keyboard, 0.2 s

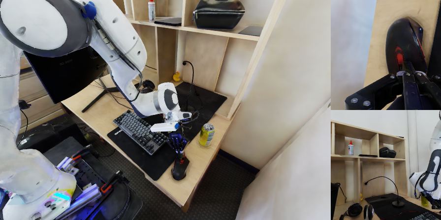R 70 587 346, 20 76 -61, -74 53 42, 0. Camera 628, 0 65 76, 100 1 0

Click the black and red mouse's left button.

-
